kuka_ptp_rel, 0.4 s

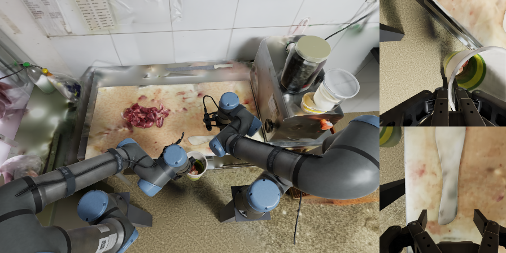R joints -51 -82 -139 -48 90 -57, 344 -223 60, 0 0 -100, 100 9 0, 75. L joints -138 -80 -139 -44 90 -89, 144 -31 85, 9 -10 -99, 64 -75 13, 8. Camera -125 -44 1058, 46 -2 -89, -5 -100 -1

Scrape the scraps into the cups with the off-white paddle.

R: GRIP(75.4)
L: PTP_REL {A1 0.61, A2 3.33, A3 1.20, A4 -4.53, A5 -0.07, A6 0.61}
L: GRIP(0.0)
